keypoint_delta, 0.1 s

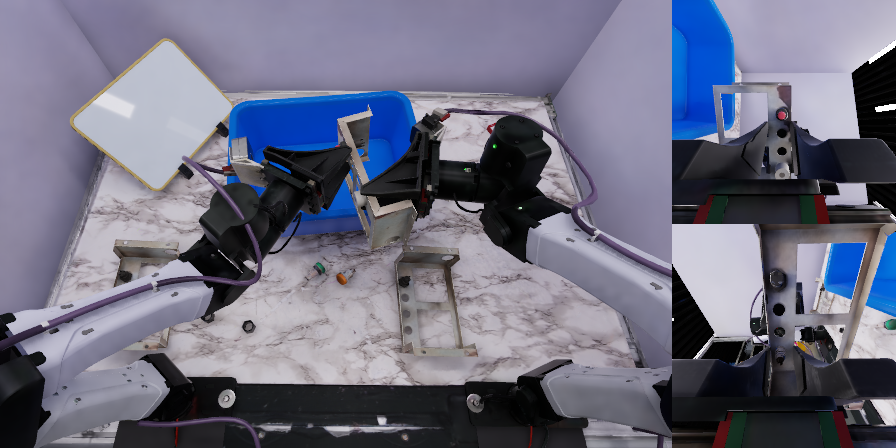R 55 444 283, -99 5 15, 6 100 2, 37. L 8 445 343, 52 -6 85, -6 -100 -3, 37. Camera 715, 1 89 47, 100 -1 0

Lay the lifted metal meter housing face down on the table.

R500500500502537501498464499 L500500500499481499501519501
